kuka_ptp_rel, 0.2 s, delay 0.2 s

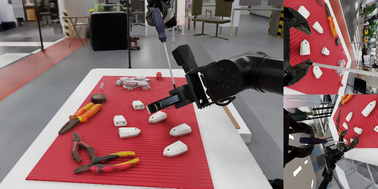R joints -59 -53 51 -98 116 -41 -52, 480 -61 313, 2 92 -39, -93 16 33, 26. L joints -22 38 -50 -106 40 30 5, 486 9 50, 60 -58 -54, -70 -72 0, 86. Camera 483 787 395, 6 -93 -36, -100 -6 0

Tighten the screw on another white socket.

R: PTP_REL {A1 -7.19, A2 8.22, A3 6.16, A4 7.02, A5 10.71, A6 6.10, A7 -9.39}
R: GRIP(0.0)
L: GRIP(86.3)
